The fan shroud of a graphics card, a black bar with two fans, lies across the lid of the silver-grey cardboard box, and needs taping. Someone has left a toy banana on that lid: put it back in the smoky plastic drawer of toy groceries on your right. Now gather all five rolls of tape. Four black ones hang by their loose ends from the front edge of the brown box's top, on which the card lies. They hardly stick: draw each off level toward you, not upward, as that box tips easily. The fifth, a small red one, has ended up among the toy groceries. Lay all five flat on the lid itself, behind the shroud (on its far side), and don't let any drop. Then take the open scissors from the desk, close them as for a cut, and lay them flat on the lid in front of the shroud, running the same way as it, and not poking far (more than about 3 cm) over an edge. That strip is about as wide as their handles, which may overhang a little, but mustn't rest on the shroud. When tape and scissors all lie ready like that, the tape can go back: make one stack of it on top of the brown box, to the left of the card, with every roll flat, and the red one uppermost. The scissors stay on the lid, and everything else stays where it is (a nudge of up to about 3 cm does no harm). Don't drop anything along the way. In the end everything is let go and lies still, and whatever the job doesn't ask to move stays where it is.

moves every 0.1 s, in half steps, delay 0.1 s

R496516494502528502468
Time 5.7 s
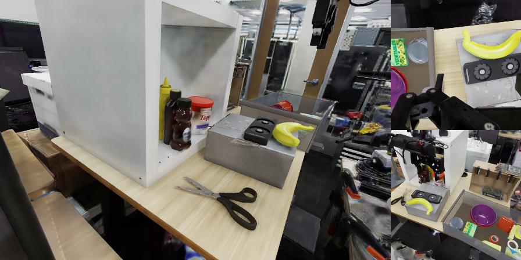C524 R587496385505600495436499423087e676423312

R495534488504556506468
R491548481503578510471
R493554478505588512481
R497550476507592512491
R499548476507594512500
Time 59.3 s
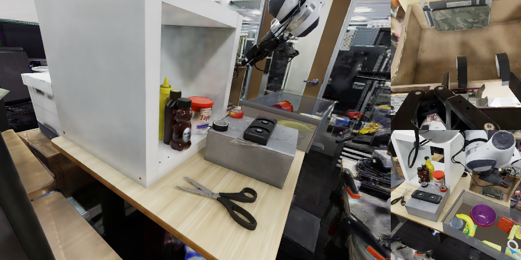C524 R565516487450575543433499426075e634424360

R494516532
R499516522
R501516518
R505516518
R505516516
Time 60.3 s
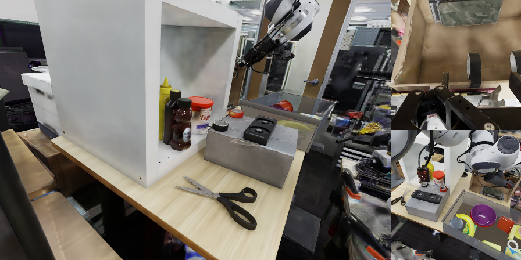C524 R564518492449574544434500425075e633427366

R500496496
R502498496
R502498494
R502498494
R502498494
R502498494
R502498494
R492512506500502500464
R481522513500502500464
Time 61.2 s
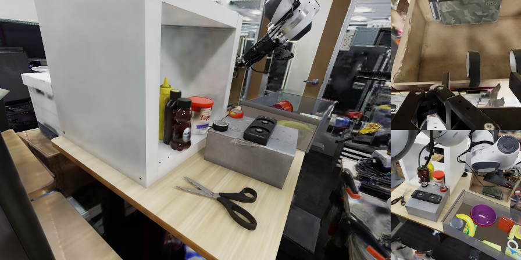C524 R564518492449574544434500424074e632427366

R475530519500504500468
R473532522500504500478
R472532528500506500487
R474530531
R478526531
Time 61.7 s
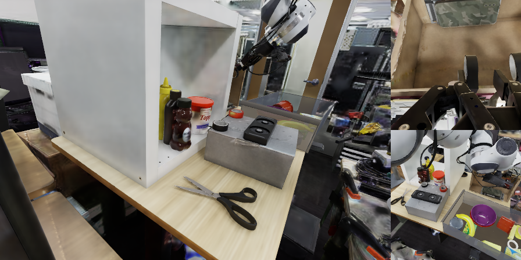C524 R561522493449574543434499425040e631429368

R480524529
R482520527
R482520527
R482520527
R485518523
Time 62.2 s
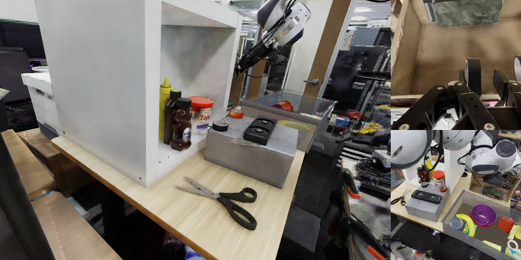C524 R559524495449574544434499425040e630431371

R487514521
R489512517
R489508517
R491508516
R491508516
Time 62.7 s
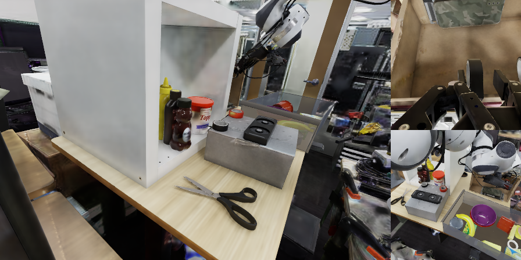C524 R559525496449574544434499425040e629432372

R491508514
R493508510
R498504506
hold
R504498500
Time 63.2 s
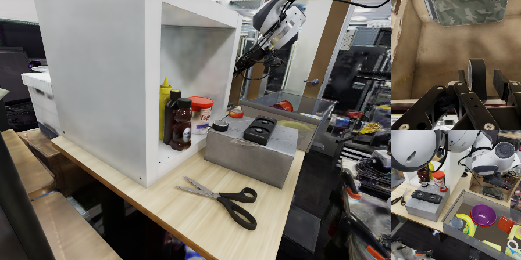C524 R557527498450574545433500426040e628433373

R504496498
R504498498
R504498498
R504498498
R504498496
R504498496
R502498496
R502498496
R502498496
R500498496500498500460
R500498496500498500460
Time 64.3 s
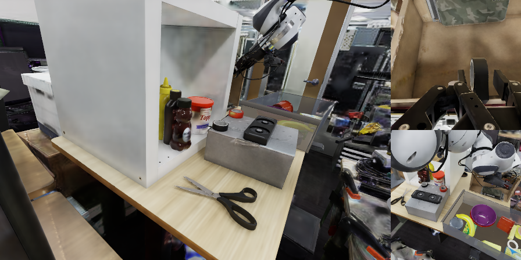C524 R557527498450574545433500426038e628433374

R500498496500498500463
R500500496500498500473
R500500496500498500482
R500502494500498500482
R500502494500498500482
R500502494
R500502496
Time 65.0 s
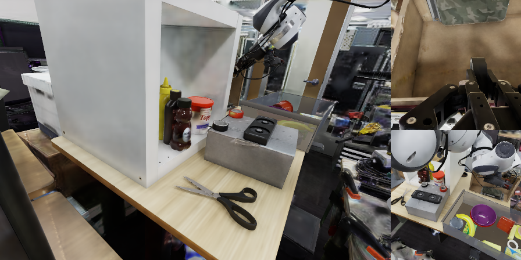C524 R558526498450574545433500426018e628433374

R500500496
hold
R521500477
R545500456498500500490
R565498442
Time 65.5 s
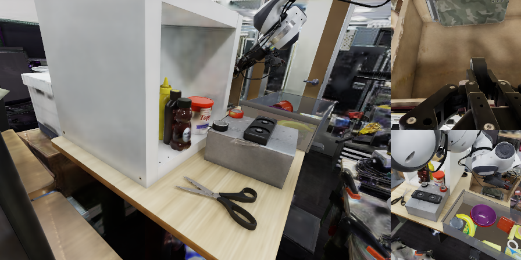C524 R559527497450574545433500425018e629432373

R559494447
R544494430494500494490
R525494415489496489490
R514498401485494485490
R511496416487498487490
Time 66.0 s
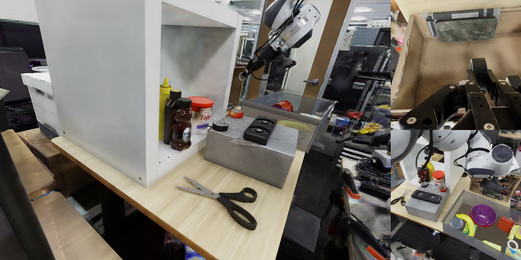C524 R567527486451577542435500424018e633427365

R511496414485498487490
R511498412485498485490
R511500404481498483490
R510496422485500485490
R508494420485500485490
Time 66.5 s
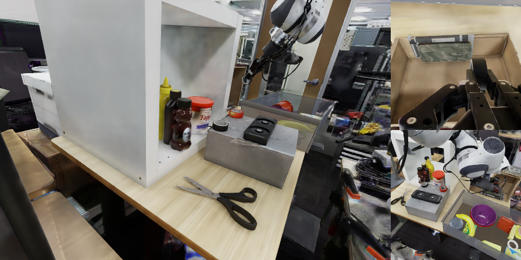C524 R568528469457585532438498421018e636422355

R509494416485500485490
R509496408483498483490
R506494426487500485490
R506492424487500485490
R505492420485500485490
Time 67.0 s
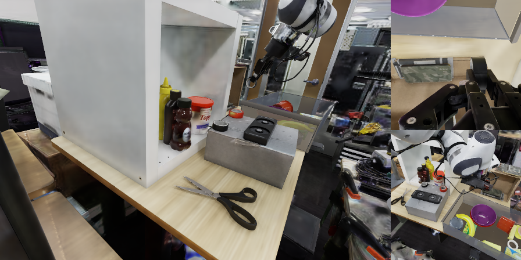C524 R569529453465591522441496419018e638419346

R503494412483498483490
R500492430489500487490
R494492428489500489490
R488492423486500491490
R485494413482500491490
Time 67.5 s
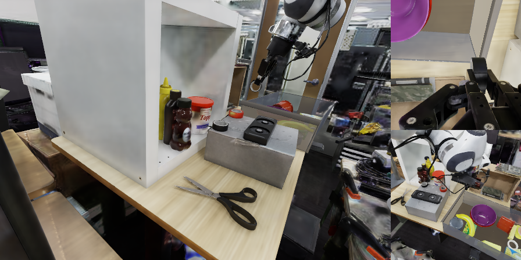C524 R569529438471595511444492418018e641418339

R486492433486500493490
R480492433486502495490
R474494428486502499490
R466494420482502501490
R468492434486502501490
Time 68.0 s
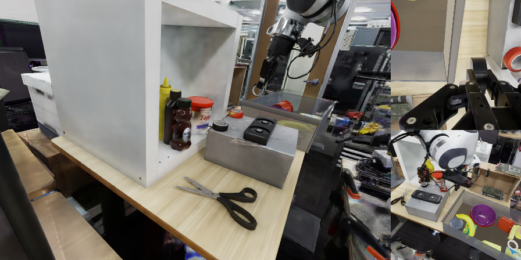C524 R567530422474597499446485417018e643417333

R462492434484504505490
R456492431484504507490
R450494423479506509490
R457494438484504507490
R456494435483504509490
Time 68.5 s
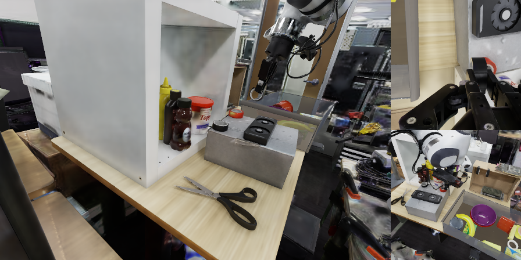C524 R561531408472595488448474419018e643417331

R454492431481504509490
R448494423479504511490
R457492440483502509490
R455492437483502509490
R456494433483502509490
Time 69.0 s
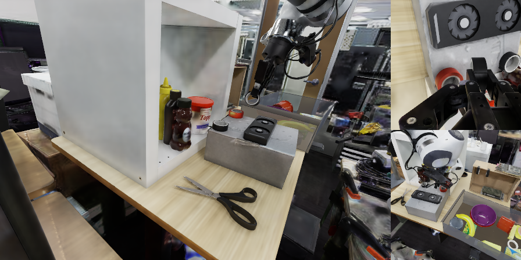C524 R554532394467591476449462423018e644417329

R450494425481502511490
R457494438485500509490
R456496435483500509490
R454498433481500509490
R454498435481502509490
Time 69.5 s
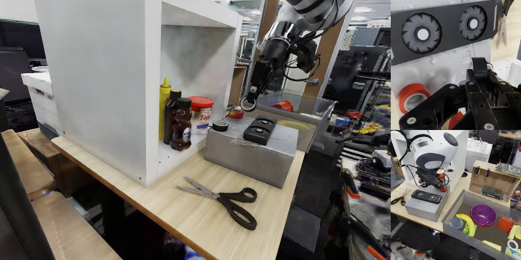C524 R548533380463586466452450428018e643417329

R461518454486502507490
R466532472490502503490
R472540490494502502490
R474544505
R473542513
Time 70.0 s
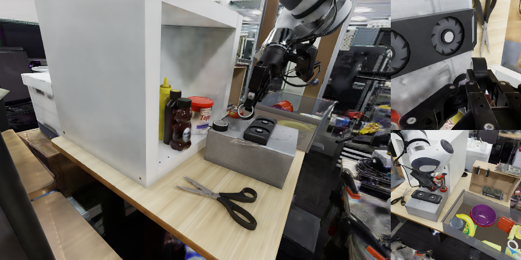C524 R544536370460582458454443432018e642417330

R473536517
R475530517
R475526517
R475524519
R475518517
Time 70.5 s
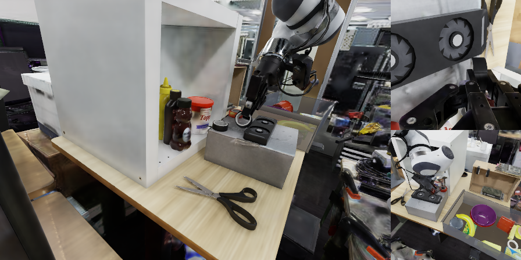C524 R544542370460581457454442433018e639417334

R475518517
R475522517
R477522517
R477520515
R479518515
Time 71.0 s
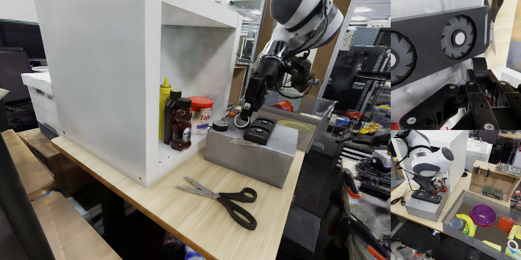C524 R543543371459581458454442433018e638418335

R479518515
R481516515
R481516515
R481514513
R485508509
R487498509
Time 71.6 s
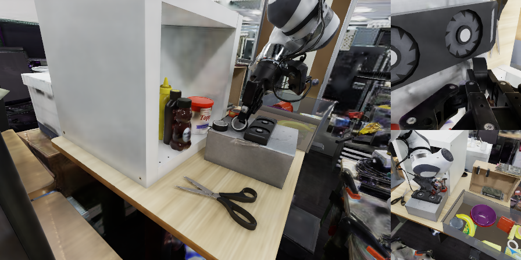C524 R542546372460582459454443432018e636418336

R494496506
R498496504
R502496502
R502496502
R502496502
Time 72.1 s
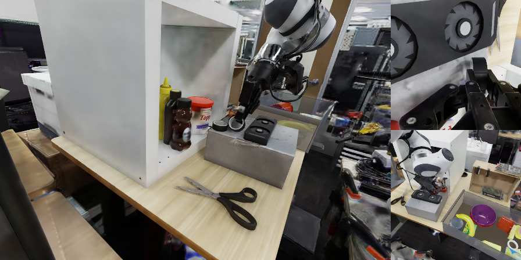C524 R540546372459582459454443432018e635418338

R502496500
R502496500
R502496498
R502496498
R502496498
R502496498
R502496498500500502540
R502496498500500502540
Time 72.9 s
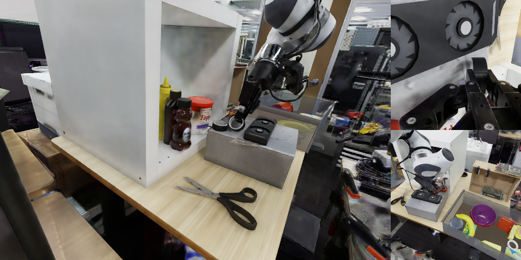C524 R540546373459582459453443433018e635418338

R502496498500500500540
R502498498500500500540
R502498496500500500539
R504500496500500500530
R504502496500500500521
